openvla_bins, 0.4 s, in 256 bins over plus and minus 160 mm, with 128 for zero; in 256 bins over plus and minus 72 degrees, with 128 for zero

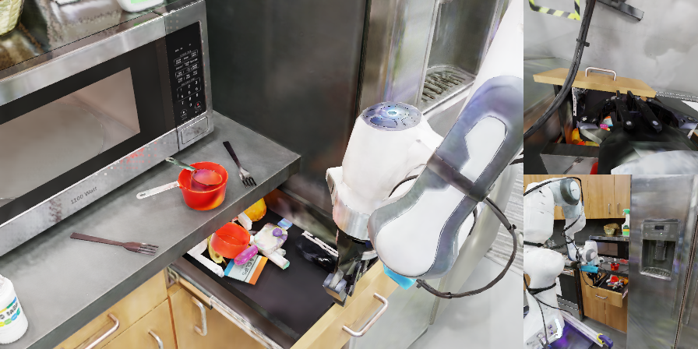R 129 187 908, -6 75 66, -56 52 -65, 22. Camera 720, 0 -78 -63

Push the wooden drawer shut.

162 145 132 127 134 130 63
